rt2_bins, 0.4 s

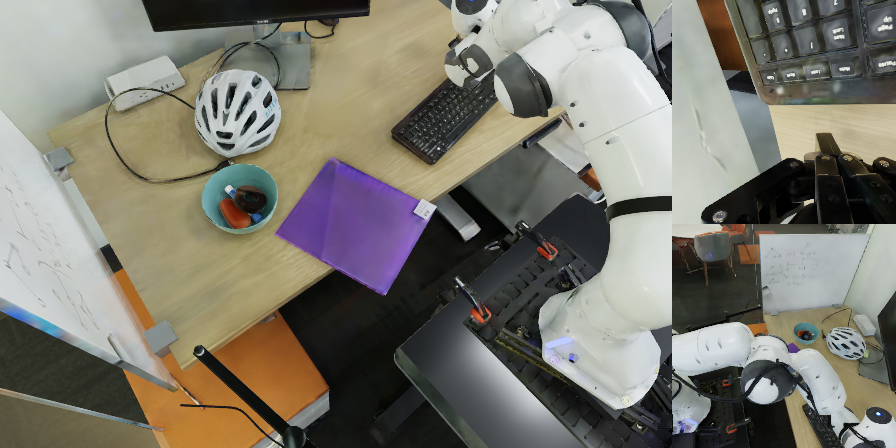R 679 -478 39, 22 -56 -80, 23 83 -51, 1. Camera 121 510 987, 34 -30 -89, -65 -76 1

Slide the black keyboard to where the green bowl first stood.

0 110 111 137 150 115 78 254
